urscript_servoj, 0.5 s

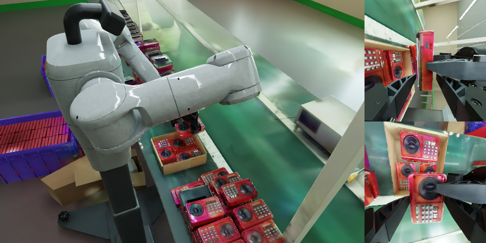R joints 12 -81 -37 -106 -1 3 42, 321 77 161, 10 21 -97, -6 98 21, 72. L joints 35 -27 21 -86 -112 23 -57, 282 102 152, 5 -99 -15, -10 -16 98, 56. Camera -1 -632 878, 28 69 -67, 93 -37 0
servoj([0.2170, -1.4203, -0.6484, -1.8475, -0.0136, 0.0554, 0.7298]) # right
rq_move(50) # right
servoj([0.6170, -0.4794, 0.3713, -1.4986, -1.9519, 0.3938, -0.9967]) # left
rq_move(96) # left

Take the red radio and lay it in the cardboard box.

servoj([0.2180, -1.4207, -0.6469, -1.8475, -0.0136, 0.0561, 0.7296]) # right
rq_move(166) # right
servoj([0.5835, -0.4055, 0.3863, -1.4318, -1.8559, 0.4425, -1.1354]) # left
rq_move(91) # left
